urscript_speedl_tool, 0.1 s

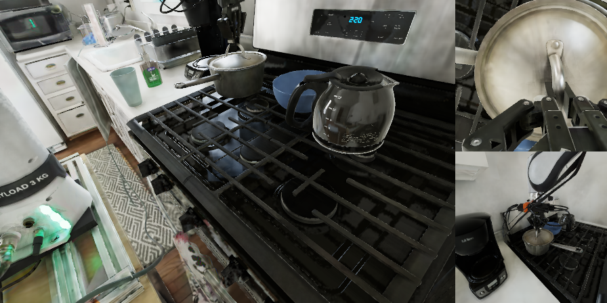R -2 191 761, -2 100 -2, 50 3 87, 14. Camera 367, -8 62 78, 99 13 0

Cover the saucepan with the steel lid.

speedl(in_tool([0.003, 0.001, 0.049, 0.00, 0.00, 0.00]), a=5)
rq_move(255)
